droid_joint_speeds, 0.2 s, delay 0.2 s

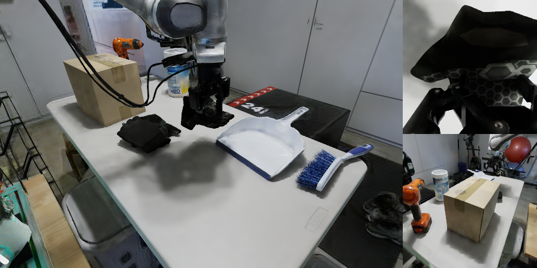R joints 6 14 -24 -109 5 122 69, 583 -177 125, -1 -3 -100, 100 0 -1, 71. Camera 165 -593 434, 57 62 -54, 73 -69 -3

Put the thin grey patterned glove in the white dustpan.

[-0.17, 0.38, 0.01, 0.57, 0.14, -0.21, -0.03, 0.66]
